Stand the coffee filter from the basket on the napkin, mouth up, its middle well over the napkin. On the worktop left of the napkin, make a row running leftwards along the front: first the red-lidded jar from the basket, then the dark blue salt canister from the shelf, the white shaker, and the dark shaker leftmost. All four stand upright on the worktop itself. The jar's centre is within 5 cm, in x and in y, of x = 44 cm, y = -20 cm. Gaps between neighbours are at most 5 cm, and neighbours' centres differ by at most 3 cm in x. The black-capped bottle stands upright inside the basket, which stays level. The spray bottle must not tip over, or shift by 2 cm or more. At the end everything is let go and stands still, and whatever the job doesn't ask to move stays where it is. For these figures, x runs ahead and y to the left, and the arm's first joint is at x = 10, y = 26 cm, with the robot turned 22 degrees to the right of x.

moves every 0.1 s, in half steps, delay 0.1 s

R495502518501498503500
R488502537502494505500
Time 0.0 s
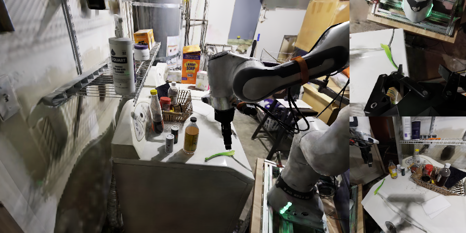C531 R557617387528596494482499402085e650518361

R474506586503486515500
R463508631504480521500
R457512666506474526500
R453512680506472526500
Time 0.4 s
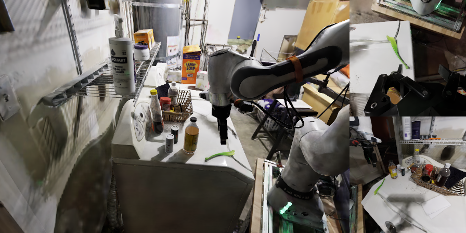C531 R553618398520598497487500401085e648518362

R451512684506470526500
R449512685508468527500
R446512685508468527500
R446512685509468526500
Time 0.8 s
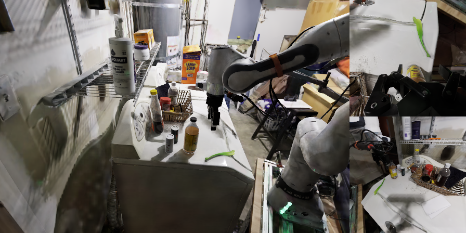C531 R545620424503600501501501400085e643516367

R446512685511468525492
R443512686514470524492
R440514684514470524485
R438514683514470524491
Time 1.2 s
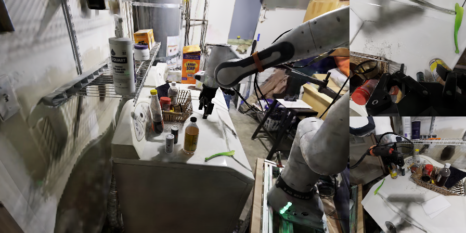C531 R538621450488599507515508401075e633515375

R437516685514470524484
R436516687516470525491
R435516684518470524485
R435514681518470524492
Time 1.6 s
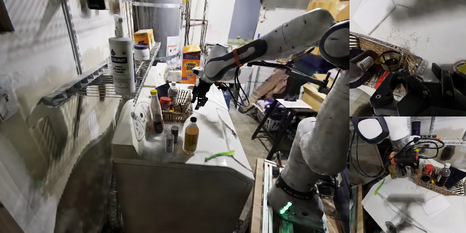C531 R531623476473596510526518405057e618517384

R443514663517474519488
R450512646516478516494
R462510612512482511494
R466506580508486509500
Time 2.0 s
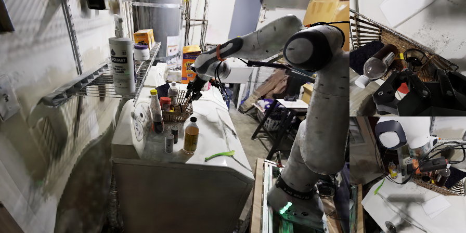C531 R524624498462591514534528410043e604522393

R474502545503490506500
R481498521500492504500
R486496508498494503500
R492494502498494503500
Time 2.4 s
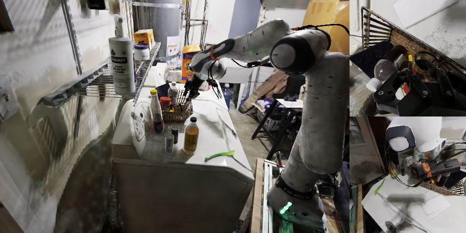C531 R521626505460590516536532412041e599526397

R493496501498496503500
R496496500498496503500
hold
hold
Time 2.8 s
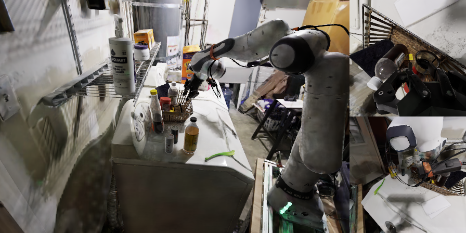C531 R521625505459590515537532413041e598526397

hold
hold
hold
hold
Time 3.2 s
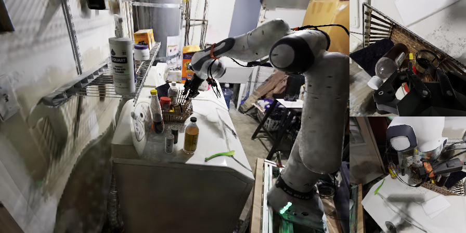C531 R521625505458590514538532413041e598526398

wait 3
R492520502498500503492
R484540505497500505492
R474564510496498507489
R468580516499498506495
R463584521
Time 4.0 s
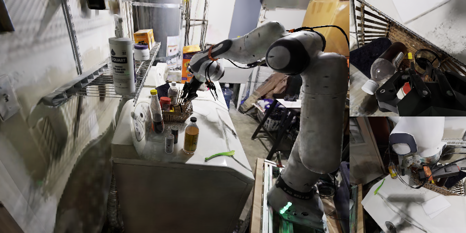C531 R518630505455588511537530412030e596528400

R461582524
R467564523
R472548521
R484526521
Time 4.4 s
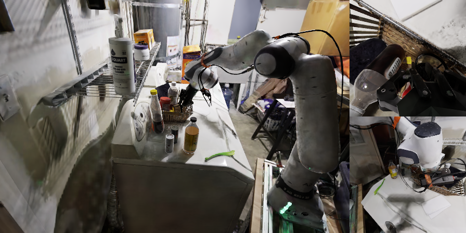C531 R513642506454588510538530412028e590533405

R492508518
R498500515
R500496512
R500496509
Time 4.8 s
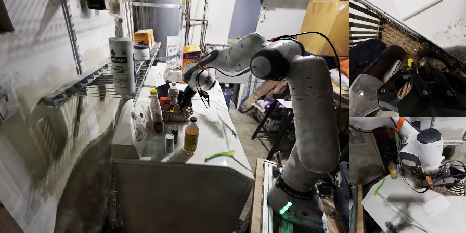C531 R511644507454588510538530412028e588536406

R501498507
R500500504503502499472
R501502503503502499472
R502504501500502500476
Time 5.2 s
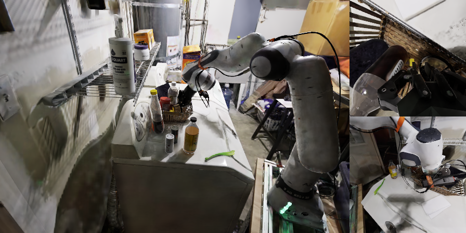C531 R511644508454588512537531413020e588536406

R503504499500500500485
R505484498500500500491
R508464498500500500491
R515414497500500500491
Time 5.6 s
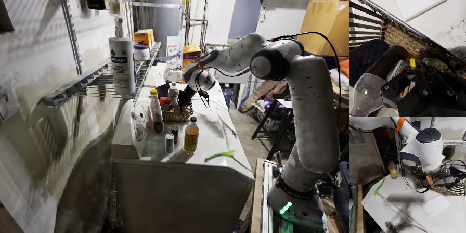C531 R511644508453588512537532413009e589535406

R524366495
R528346491
R533348482495500497491
R529386477493500496492
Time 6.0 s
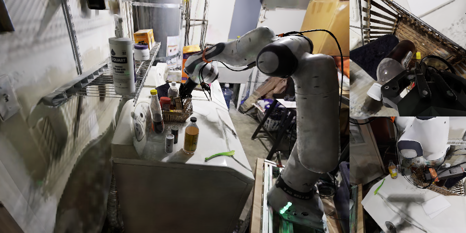C531 R512628511452586515537535414009e593531403

R525424475491502495492
R520464477492502493491
R518488480493502492492
R514498483493502492491
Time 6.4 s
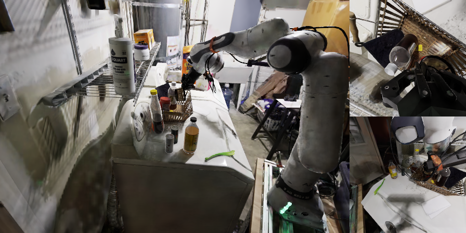C531 R514616510451586514537535414009e598527400

R516500484493502492492
R516500484492502493491
R518500485492502493491
R514496487494502494492
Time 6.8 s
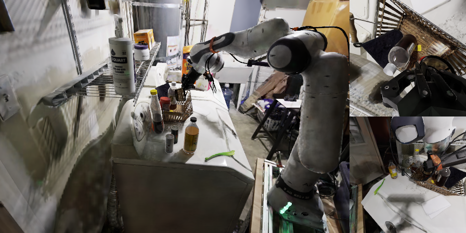C531 R514616509452587513537534413008e598527400

R508494491
R504492493
R500494496
hold
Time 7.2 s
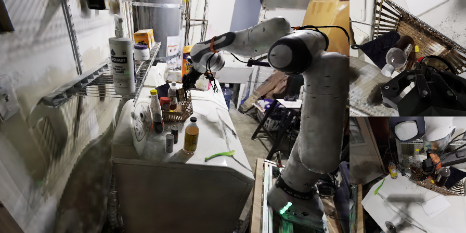C531 R515616508454588512537531412008e599526399

hold
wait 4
R503494499492508502492
R504486500484518505492
R514464503460544510492
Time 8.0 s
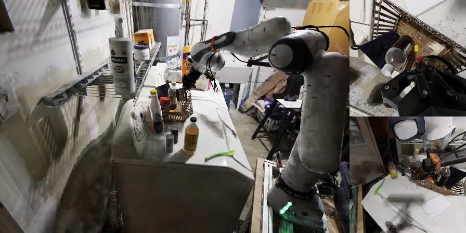C531 R516616507454588511535529411008e599526399

R523442508441564515492
R531428515427580512492
R534424521420590508492
R532432525415592496492
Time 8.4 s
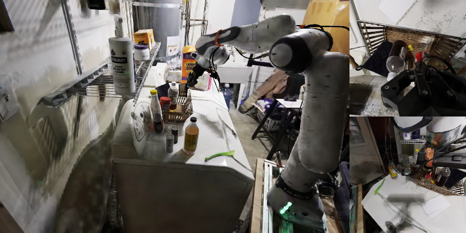C531 R522609506454589500504502400008e601526400

R525444525412592485492
R521456532412590478492
R518468538410590472492
R519474543409588470492
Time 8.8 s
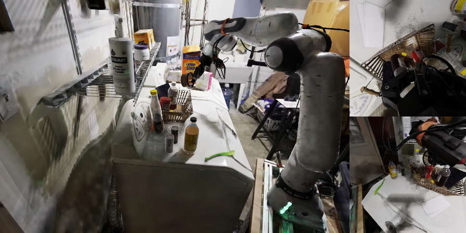C531 R531599506456588480456460419008e601529406

R523474545409588470492
R527478545409586470492
R530480544409584470492
R528488541409584470492
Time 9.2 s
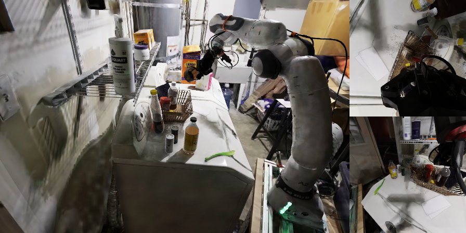C531 R539593508456580460421444475008e600540421

R525494537409582470492
R521504532408582471492
R519508527408582471492
R527540525425568478492
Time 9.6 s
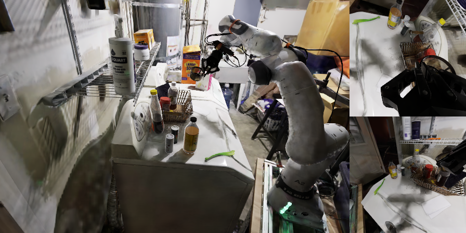C531 R546591511447566447415462537008e606551433

R535566524441552487492
R523612515463532497492
R508646511477518503492
R492672509489510508492
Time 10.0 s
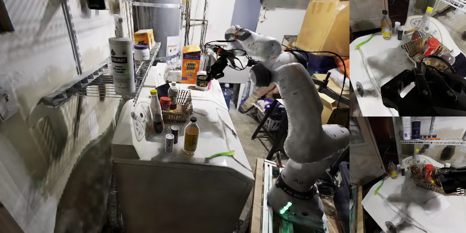C531 R554601514440558444426486565008e609555437

R486686508497506510492
R484674507501502510492
R485656506502500508492
R487628507505500507492
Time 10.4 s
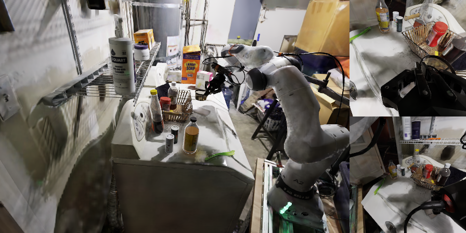C531 R555626514438554443428489568008e607561439

R489606508506500506492
R490580510506500506492
R490560510506500506492
R490540510506500506492
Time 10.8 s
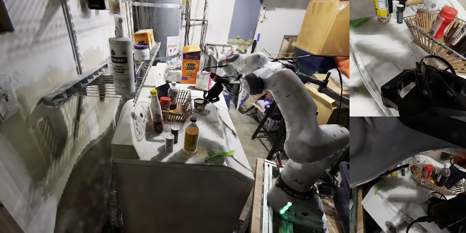C531 R554641514438554443428489568008e606566441

R490526510508500507492
R490520510508500507492
R490518510506500506492
R490516510506500506492
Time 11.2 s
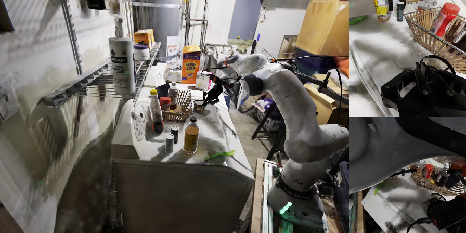C531 R554643514438554443428489568008e606567442

R490516510506500506492
R493516508504500505516
R497514505503502504516
R500510504501502503515
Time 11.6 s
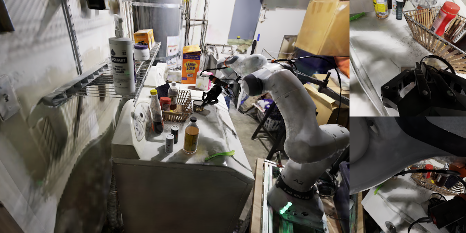C531 R553644514438555444428487568013e606567442

R501504503501502503506
hold
hold
R498496499
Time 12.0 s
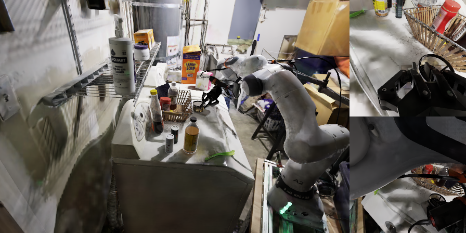C531 R553646515437554445428485568024e606568442

R498496499
R498496499
R498496499
R497494501
R497494501
R497494501
R497494501
R497494501
R498496499
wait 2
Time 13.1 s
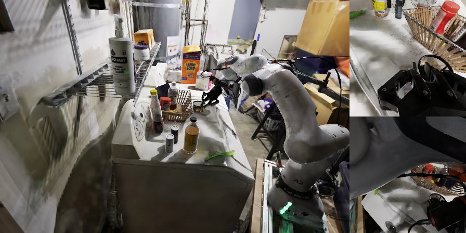C531 R553645515437554445428485568024e606567442

hold
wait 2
R505482503
R512462507
R509424505500502496500
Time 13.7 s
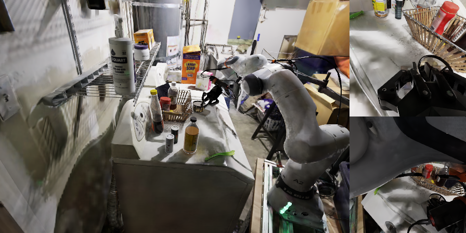C531 R553644515436554445429485568024e606566442

R507392504500504491500
R468370487500508475500
R434362470501514462500
R393384449505516450500
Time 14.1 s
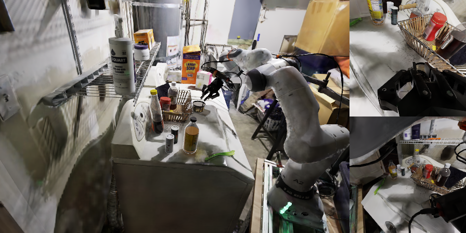C531 R550630517435557449431485571024e606560438

R368410441508520445500
R353446435512524442500
R354474438512530442500
R360496444513532445540
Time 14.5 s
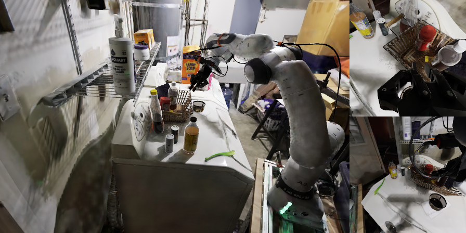C531 R527614509446573458436497577024e596547425

R365508451513532448540
R387512464512528454540
R405512476512524459540
R439508493510518469540
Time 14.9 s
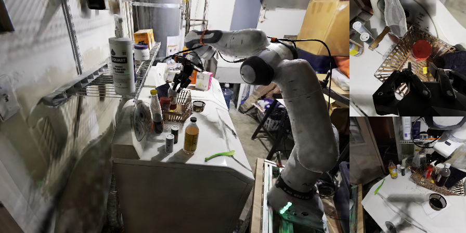C531 R503613499458585469448506585049e586543414

R462504511509512475531
R485506523508508482522
R499508530507504483513
R505510528508502486500
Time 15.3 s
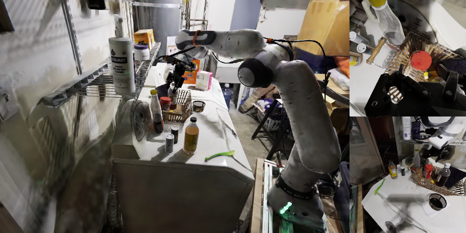C531 R496613495463589472454508588083e582543411

R504508525507502488500
R503508523504500489500
R503506523506500490500
R500504516505500491500
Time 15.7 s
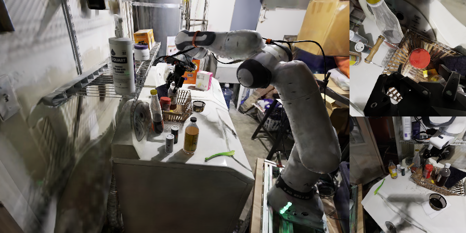C531 R496614497465590474456509589085e582544412

R497496510504498493500
R495488504
R496484500
R498486499
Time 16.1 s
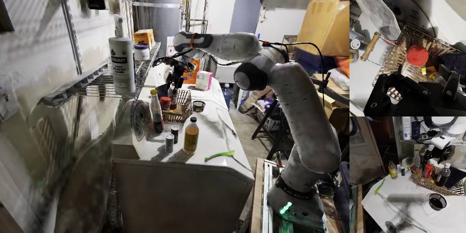C531 R496615499468592475456509589085e580547413

R501494498
hold
R502502497
R502502497
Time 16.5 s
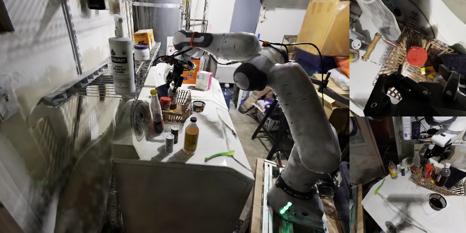C531 R496614499468592476455508589085e580547413

hold
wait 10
R494512494
R487526490
R476550486503500504500
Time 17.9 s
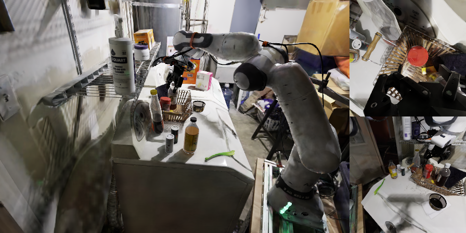C531 R496615499469592475455509589085e580547413

R465572485504500505500
R461582483503500506500
R461584483502500505500
R470564492502500505500
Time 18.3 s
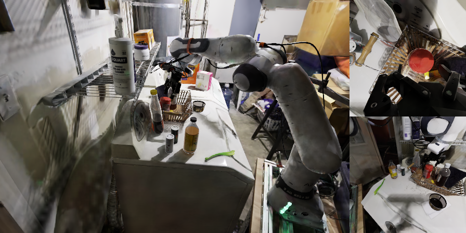C531 R493624495469592475455509589085e578547411

R475546500503500506500
R480524507502500508500
R482510511502502508500
R482504511502502508500
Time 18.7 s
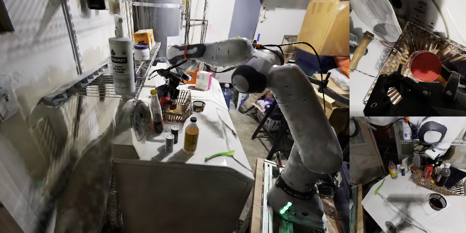C531 R492631493470592475455509589085e576548410

R482504511502502508500
R483504509501500507500
R483504509501500507500
R486506508501500507460
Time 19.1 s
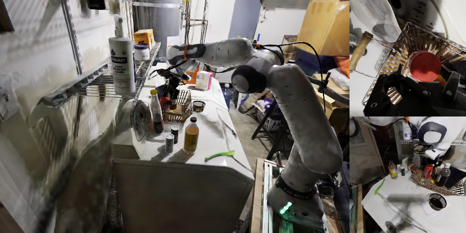C531 R491631493469592476455509589085e576548410

R489506508502500505460
R494506506501500503460
R499506502499500502460
R505492503498500499460
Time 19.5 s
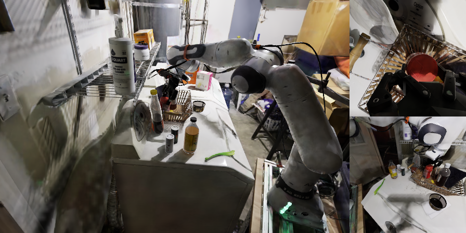C531 R489631494467591477456507589071e576549411

R512478502498500499460
R530442508
R549404511
R565372511
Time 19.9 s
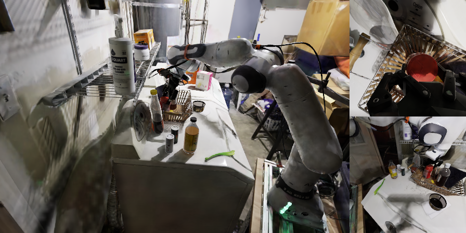C531 R490630495466591477456507590071e577548411

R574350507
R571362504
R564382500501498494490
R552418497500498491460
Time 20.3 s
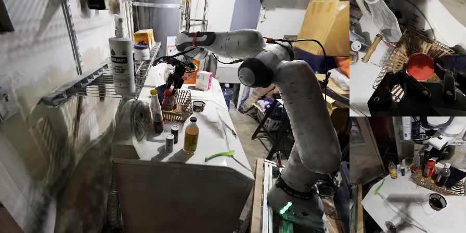C531 R497612498463590476456505589062e583542411

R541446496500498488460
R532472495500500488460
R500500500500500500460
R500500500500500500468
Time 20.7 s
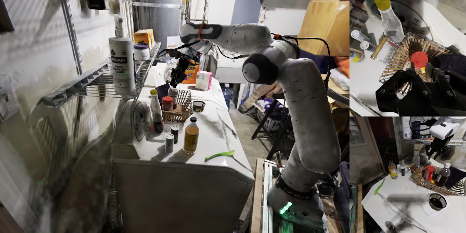C531 R500604498462590476455505589027e586540410

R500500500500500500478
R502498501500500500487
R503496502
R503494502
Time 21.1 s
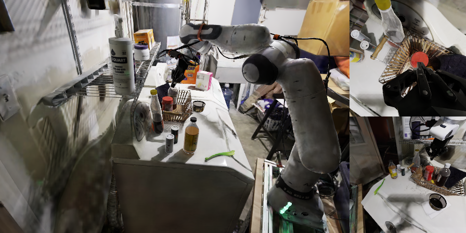C531 R500605497462589476454505589000e585540410

R503496502
R502496501
R502496501
R502496501
R502496501
R500496500
Re501498498
R500498500e500500500
R500500500e500500500
Re500500500
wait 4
R498510503506492497500
R494520506511482492500
R490536513520468486540
R488552521527458481540
R490554522525462480540
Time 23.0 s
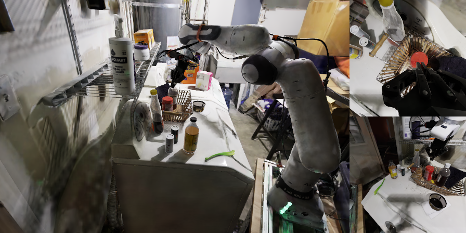C531 R499606498465591477447502585008e585541410

R493548521520468481540
R496532519515478486540
R502518517511486488540
R507510513508490491540
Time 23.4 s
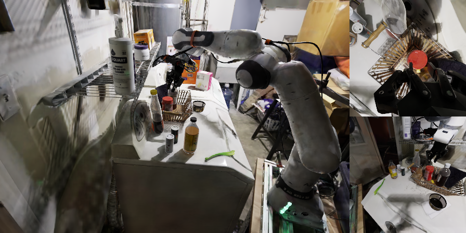C531 R497612499473594480437498578044e581545412

R508506509507492492537
R509508508505494491528
R511508509505494491519
R509508505504496493510
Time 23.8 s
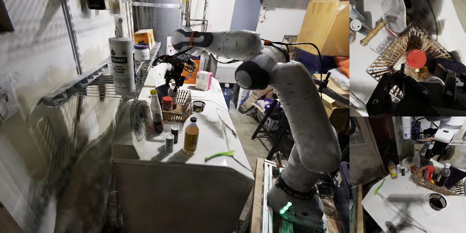C531 R497612500474595481436497576079e580546412

R506506501501496494500
R505504498
hold
hold
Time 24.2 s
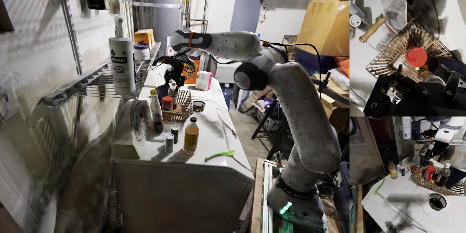C531 R498613501477596482434498575085e580547413

hold
hold
hold
hold
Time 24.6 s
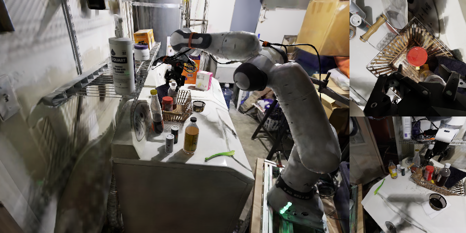C531 R498613501478596482434499575085e579547413

hold
R494514494
R489530491499500497500
R482556487498500495500
R479578484499502493500
R478588485
R476590489
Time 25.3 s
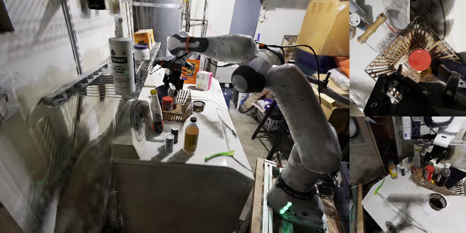C531 R496620498481596480433502574085e577550413

R483570493
R490548494503504502500
R493524496503504504500
R497508498502504505500
